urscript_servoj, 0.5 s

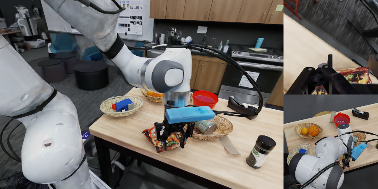R joints -30 -24 -1 -159 -18 131 -63, 268 -217 71, -19 -17 -97, -70 71 2, 64. Camera -109 -322 497, 73 48 -49, 56 -83 2
servoj([-0.5291, -0.4137, -0.0192, -2.7833, -0.3158, 2.2814, -1.1038])
rq_move(71)

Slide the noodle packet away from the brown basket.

servoj([-0.5461, -0.3968, -0.0090, -2.7794, -0.3274, 2.2941, -1.0452])
